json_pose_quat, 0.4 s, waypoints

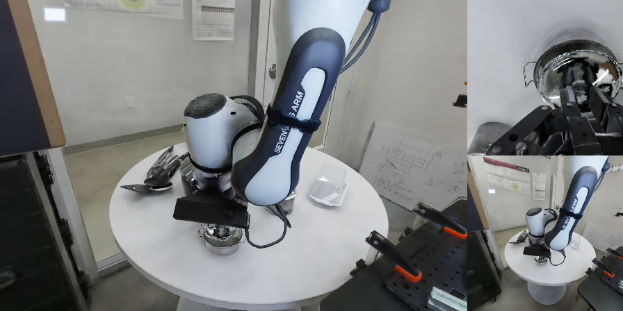R 473 282 78, 21 -21 -95, 70 71 -1, 17. Camera 37 552 518, 74 -51 -45, -56 -83 3
{"arm": {"position": [0.473, 0.282, 0.078], "rotation": [0.138, 0.375, 0.915, -0.061], "gripper": 0.017}}

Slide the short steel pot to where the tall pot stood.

{"arm": {"position": [0.473, 0.280, 0.070], "rotation": [0.140, 0.375, 0.915, -0.055], "gripper": 0.001}}
